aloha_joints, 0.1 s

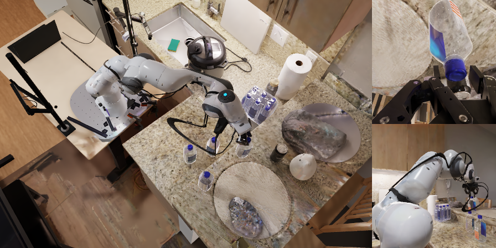R joints 9 37 7 -62 0 126 -3, 214 -821 450, 14 -42 -90, 94 33 0, 46. Camera -447 -997 1784, 35 31 -89, 67 -74 0
[0.165, 0.642, 0.117, -1.088, -0.007, 2.195, -0.060, 0.53]

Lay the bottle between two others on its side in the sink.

[0.150, 0.482, 0.123, -1.279, 0.016, 2.231, -0.030, 0.99]
